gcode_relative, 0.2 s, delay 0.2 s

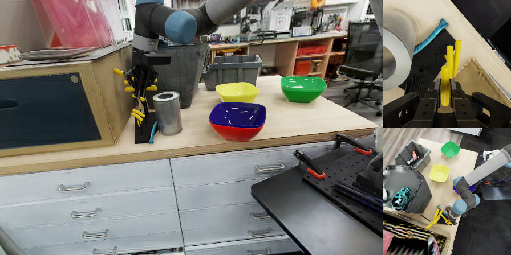R 584 481 192, 20 27 -94, -41 90 17, 11. Camera -99 562 397, 81 -32 -48, -40 -91 -8

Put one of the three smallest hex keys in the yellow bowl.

G91 G1 X-8.2 Y-4.7 Z44.4 A-3.0 B0.1 C3.1 S0.1
